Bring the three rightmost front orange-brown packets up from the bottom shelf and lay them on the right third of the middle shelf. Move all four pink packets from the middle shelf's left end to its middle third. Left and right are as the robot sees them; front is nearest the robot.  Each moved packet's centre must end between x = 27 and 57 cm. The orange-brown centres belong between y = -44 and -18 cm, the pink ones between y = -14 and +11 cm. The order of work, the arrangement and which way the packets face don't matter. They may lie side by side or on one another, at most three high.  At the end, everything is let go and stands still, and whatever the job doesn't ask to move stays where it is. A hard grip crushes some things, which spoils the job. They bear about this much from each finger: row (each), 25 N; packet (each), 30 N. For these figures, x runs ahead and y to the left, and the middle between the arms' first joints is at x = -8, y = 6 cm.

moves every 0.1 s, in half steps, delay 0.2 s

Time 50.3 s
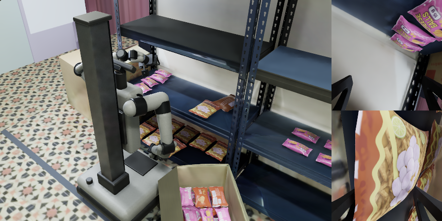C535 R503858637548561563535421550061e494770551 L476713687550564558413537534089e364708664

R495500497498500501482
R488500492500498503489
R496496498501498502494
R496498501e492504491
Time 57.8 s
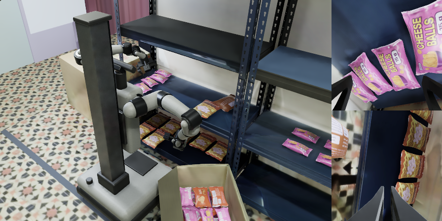C535 R518810602507577563539440570009e523703523 L469732695528595511406530484089e366687667

L500502482492498499500e499490496
L499500487492498499500e499496498
L503492492e500500500
L503496497e500500500
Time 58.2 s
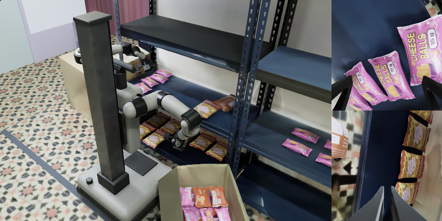C535 R518810602507577563539440570009e523703523 L469734690528596502406528480089e366685666

hold
L503492500
hold
hold
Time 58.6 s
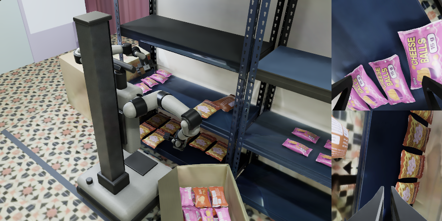C535 R518810602507577563539440570009e523703523 L469733689529596500406529479089e366685666

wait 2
L482508495501494510500
L467516492500488518500
L457524484501486523500
L459530483501484523500
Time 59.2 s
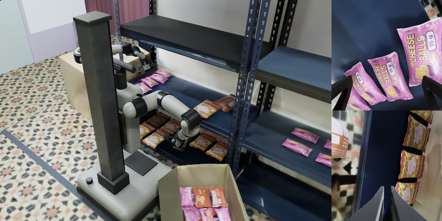C535 R518810602507577563539440570009e523703523 L468733689526597503406526477089e366684665

L472526480510482523500
L484520479517480522500
L498520480514484517500
L508518485512490511500
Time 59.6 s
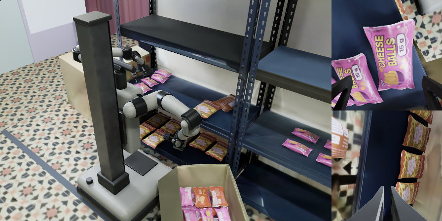C535 R518810602507577563539440570009e523703523 L458743687506600506408508462089e366681663

L508510491507496505500
L506500495
hold
hold
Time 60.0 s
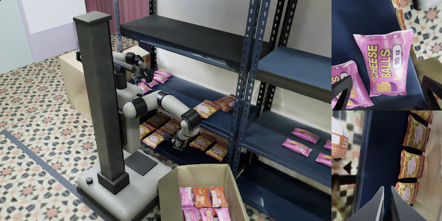C535 R518810602507577563539440570009e523703523 L458747684498599512410504456089e370683665

hold
hold
L502506499497502500500
L500512497495504497500
L502516496493504495500
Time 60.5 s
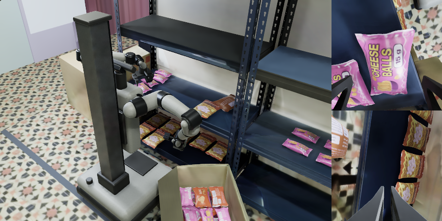C535 R518810602507577563539440570009e523703523 L458746684498599513410504456089e370683665

L500518497490502495500
L500518500490502495500e499484487
L500518500490502495500e501480486
L503504500496502495500
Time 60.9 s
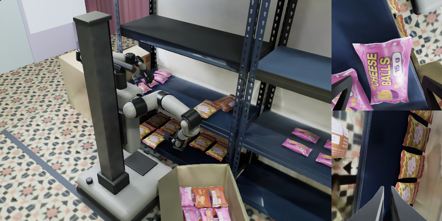C535 R518810602507577563539440570009e523703523 L458749683501600508409504459089e370683665

L513498502502504493500
L506510498
L504516499
L503518500
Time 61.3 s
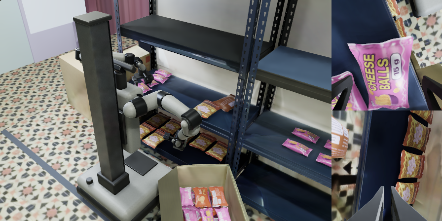C535 R518810602507577563539440570009e523703523 L458751683502600505409504459089e370681663

L504520499e510490496
L503518500e512488495
L508506506
L514498504
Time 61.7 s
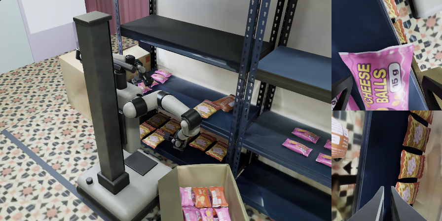C535 R518810602507577563539440570009e523703523 L457756682501600504409502459089e370681663

L506506500499500498474
L504506502499500498474
L503506503499500498486e506492498
L501504502e505490496
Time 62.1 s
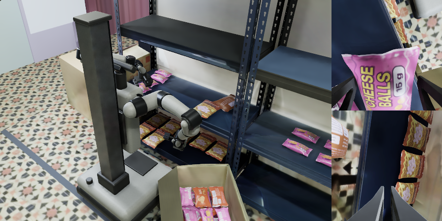C535 R518810602507577563539440570009e523703523 L458756682502600504409504460069e371680663

hold
L505500496
L504500499
hold
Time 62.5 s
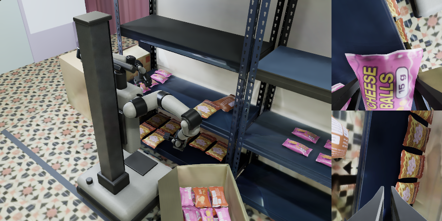C535 R518810602507577563539440570009e523703523 L458757683502600505409504459062e372680663

hold
hold
hold
L500500500500500500495
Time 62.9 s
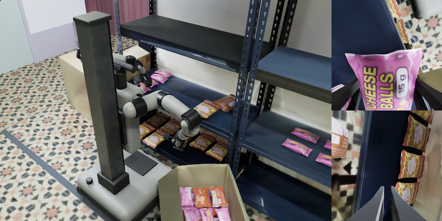C535 R518810602507577563539440570009e523703523 L458757683503600504409504460062e372680663

L500500500500500500495
L512476495502498499494
L523452490502498499495
L554446479502494499495
L578452471502492499507e565492528
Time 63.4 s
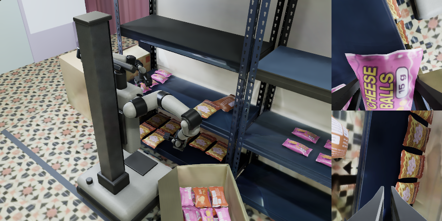C535 R518810602507577563539440570009e523703523 L460755683503600504409505459061e373679663

L607476452497490497500e599504543
L621486453499484496500
L621500429495484497500
L616502414493482498500
